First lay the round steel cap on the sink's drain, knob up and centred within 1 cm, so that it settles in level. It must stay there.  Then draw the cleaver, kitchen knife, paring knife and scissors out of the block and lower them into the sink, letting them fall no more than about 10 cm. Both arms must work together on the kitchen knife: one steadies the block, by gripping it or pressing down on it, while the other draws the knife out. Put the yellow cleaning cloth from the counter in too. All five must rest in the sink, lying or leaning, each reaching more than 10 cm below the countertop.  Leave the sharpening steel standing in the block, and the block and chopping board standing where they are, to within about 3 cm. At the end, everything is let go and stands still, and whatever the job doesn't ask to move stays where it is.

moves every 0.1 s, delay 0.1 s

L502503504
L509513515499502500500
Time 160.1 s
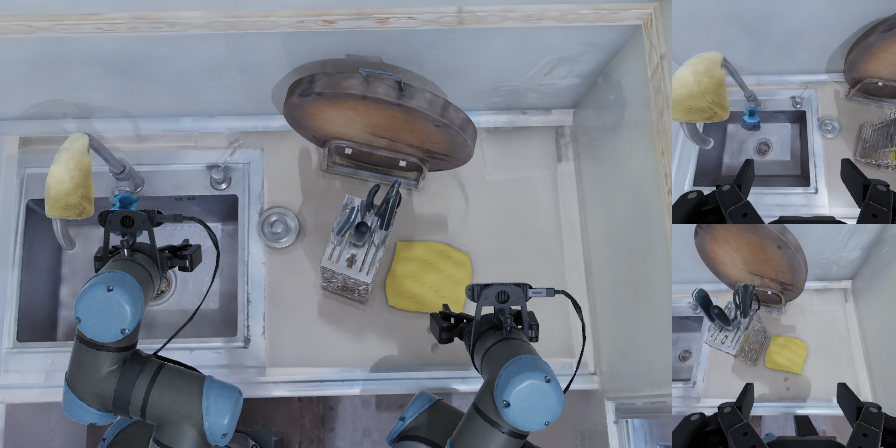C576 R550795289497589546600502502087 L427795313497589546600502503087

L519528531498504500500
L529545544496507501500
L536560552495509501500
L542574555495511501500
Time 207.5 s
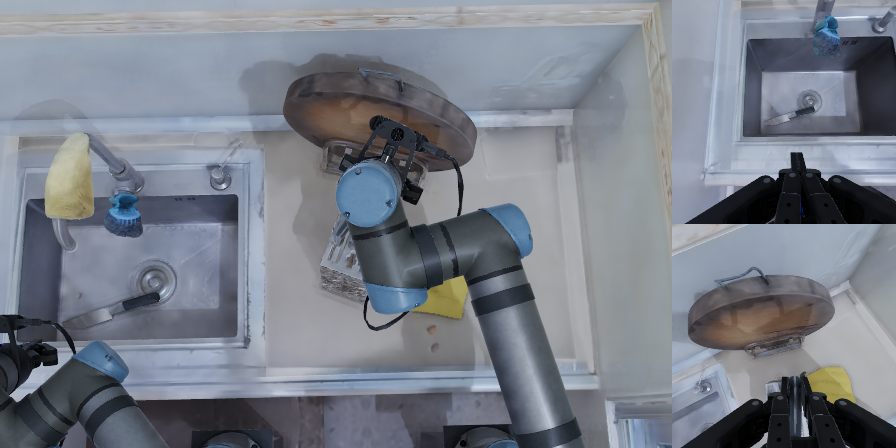C576 R515796342517591537591500459016 L365844277499594534600500503000

R475481486495493492490
R489492494498497496490
hold
hold
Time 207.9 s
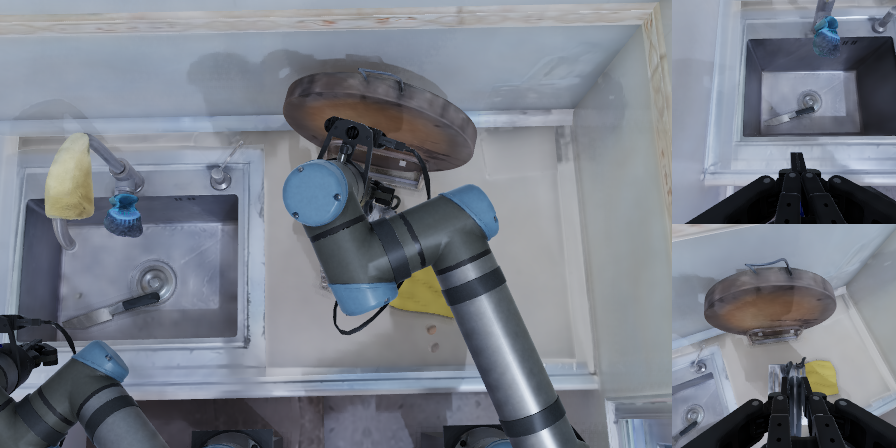C576 R507790338522591534594490466016 L365844277499594534600500503000

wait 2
R496503502
R486513510499499501490
R469530522498498502490
R451549532497497502490
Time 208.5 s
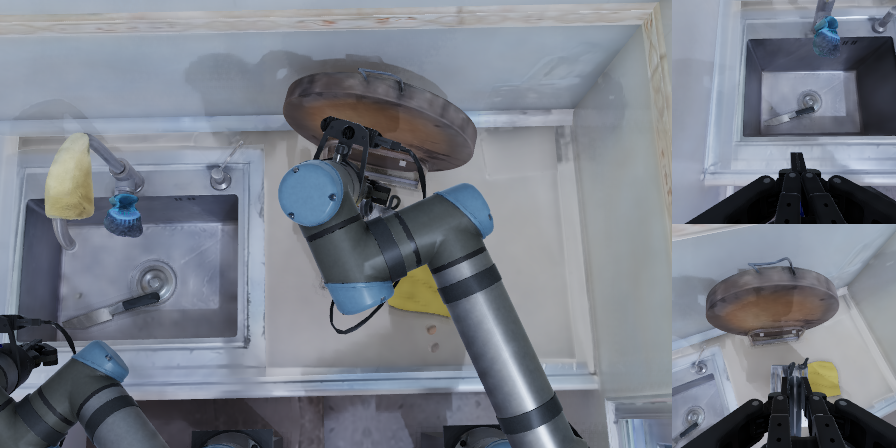C576 R504792340522592534594490467016 L365844277499594534600500503000

R436566538496497502490
R423584538495496502490
R414601535494496503490
R407617526494495503490
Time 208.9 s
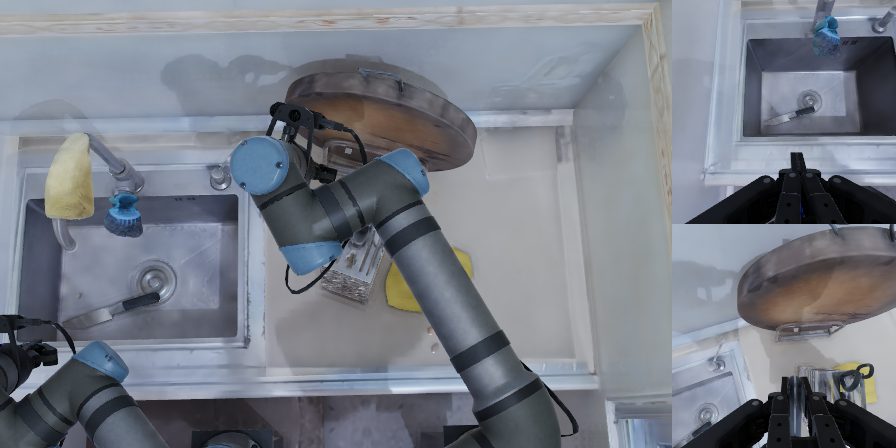C576 R481817352518594530595491471016 L365844277499594534600500503000

R440580514496497501490
R440588506496497501490
R434603498496497501490
R441593497496497501490
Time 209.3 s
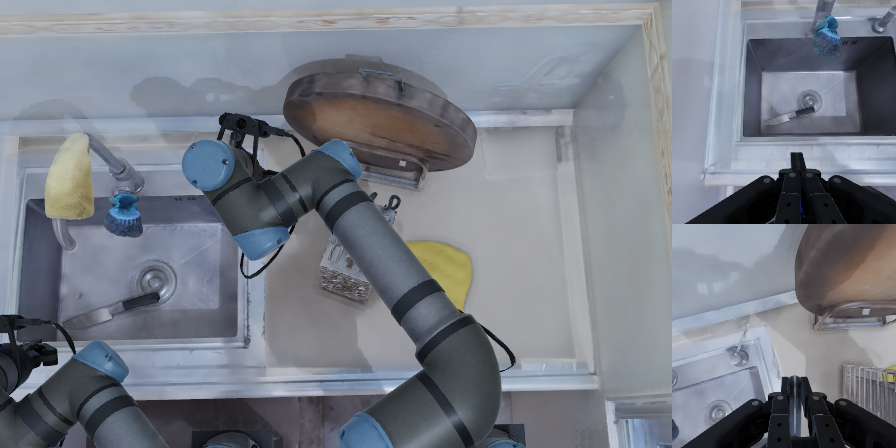C576 R456850357514596525597492476016 L365844277499594534600500503000

R446595488496497501490
R447604481495497501490
R452595481496497501490
R461590476496497500490
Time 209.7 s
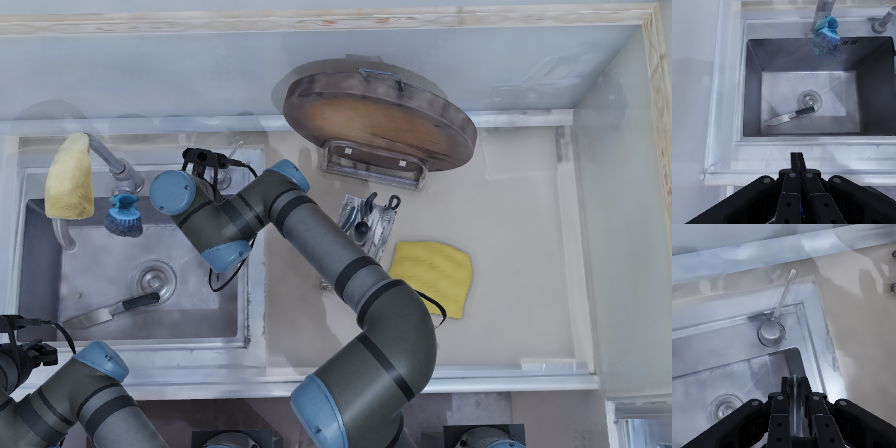C576 R435888352512597520598492480016 L365844277499594534600500503000

R464592471496497501490
R458620458495497500490
R469600461496497500490
R480576467497498500490
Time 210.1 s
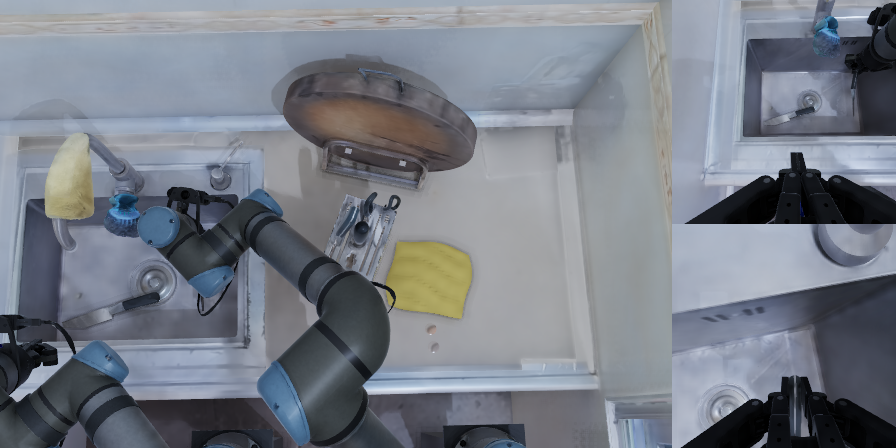C576 R422922341511598516598492484016 L365844277499594534600500503000

R489547479
R496522490
R499507497
R500502499
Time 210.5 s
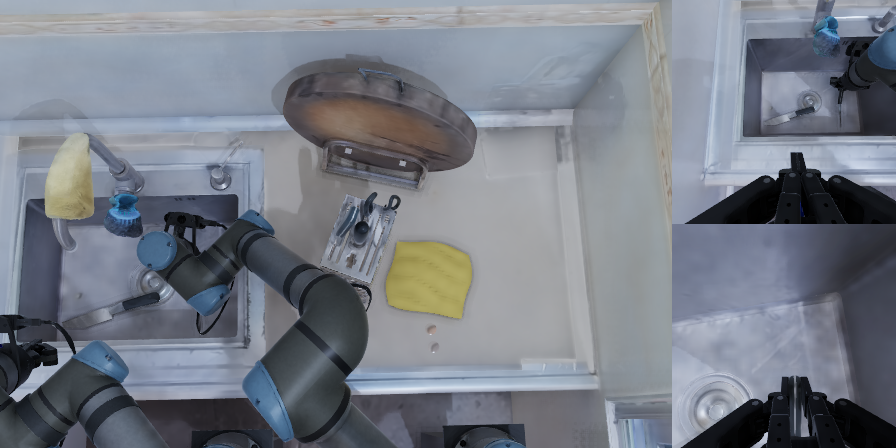C576 R418938334510598514599492485016 L365844277499594534600500503000

R500502499
R500502500
R500502500
R500502500
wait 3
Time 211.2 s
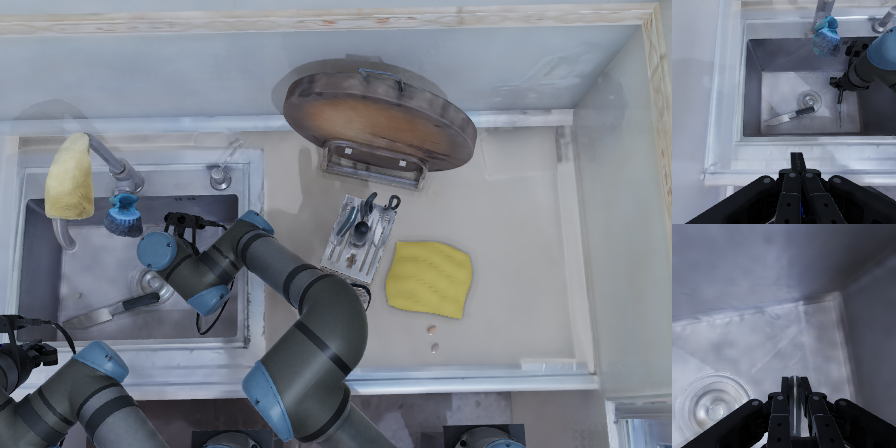C576 R418938334510598514599492486016 L365844277499594534600500503000

hold
R500500500500500499526
R500500500500500499526
R500500500500500500526
R500500500500500500516
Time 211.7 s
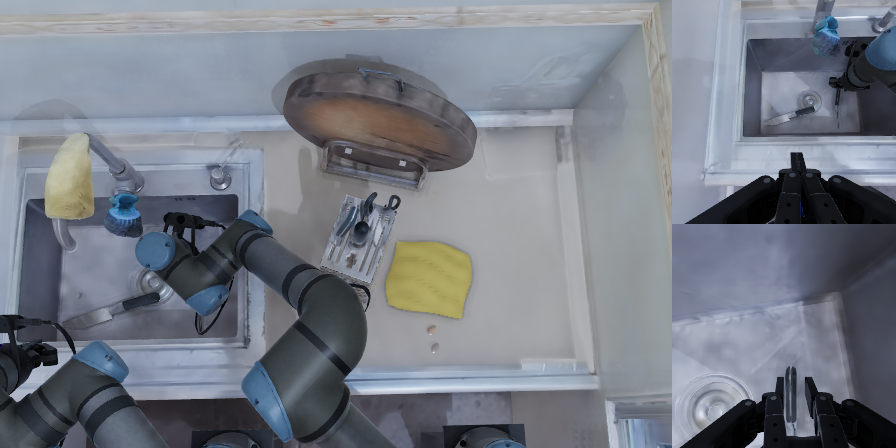C576 R418938334511598514599491486033 L365844277499594534600500503000

hold
hold
hold
hold
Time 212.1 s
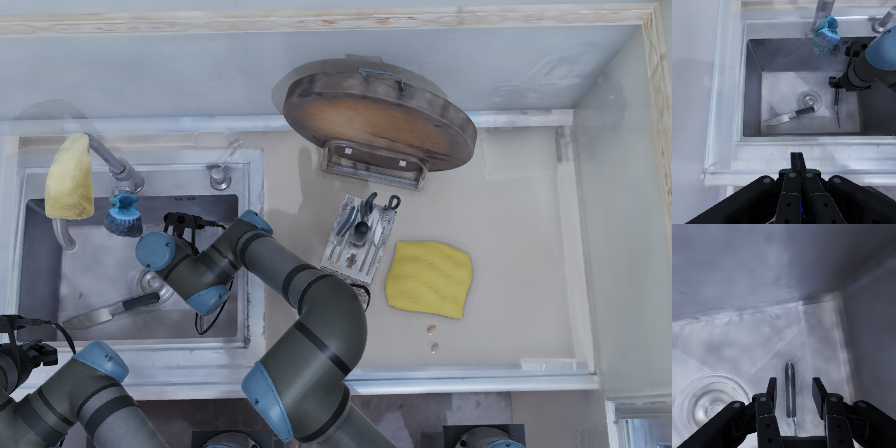C576 R418938334511598514599491486042 L365844277499594534600500503000

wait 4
R501489499
R502477498
R507460491501500502500
R511451486503499503500
R517446479504499505500
R518446477505499505500
